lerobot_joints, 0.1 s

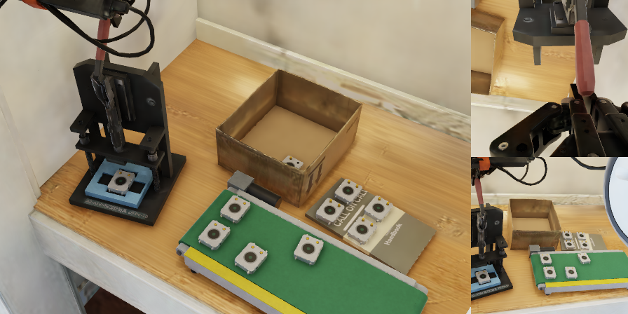R joints 3 15 20 -98 -8 132 9, 672 255 359, 31 12 -94, -32 95 1, 9. Camera 149 -369 899, 54 40 -74, 59 -81 0
{"j1.pos": 3.4, "j2.pos": 15.5, "j3.pos": 19.5, "j4.pos": -97.6, "j5.pos": -8.4, "j6.pos": 131.6, "j7.pos": 8.6, "grip.pos": 10}

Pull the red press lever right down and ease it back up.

{"j1.pos": 4.2, "j2.pos": 18.0, "j3.pos": 19.5, "j4.pos": -92.3, "j5.pos": -9.9, "j6.pos": 127.0, "j7.pos": 9.2, "grip.pos": 56}
